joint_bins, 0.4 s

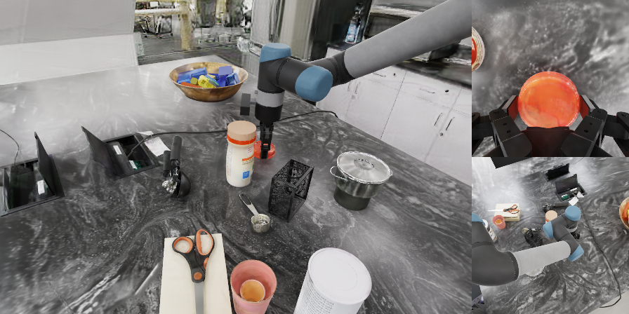R joints -197 -51 86 -126 -90 -47, 699 -78 34, 1 0 -100, 50 -87 0, 75. Camera 390 577 504, 43 -69 -58, -83 -55 4

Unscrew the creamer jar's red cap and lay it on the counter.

128 132 130 122 128 128 104
